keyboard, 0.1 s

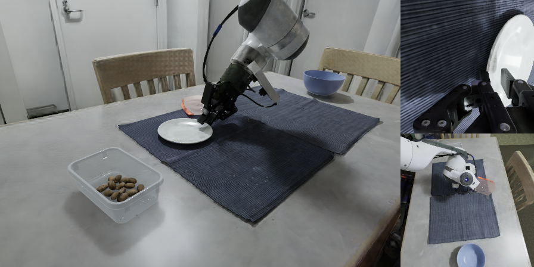R 28 290 632, -55 74 -40, -60 -68 -43, 21. Camera 314, 2 46 89, 100 -5 0

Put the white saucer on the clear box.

> d1 f1 w1 x16
